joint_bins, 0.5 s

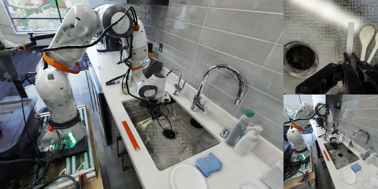R joints 8 37 -3 -129 8 167 -30, 512 36 110, 0 0 -100, -45 89 0, 10. Camera 127 -585 811, 34 75 -57, 92 -38 5

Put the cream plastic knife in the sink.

127 154 129 142 138 139 144 0
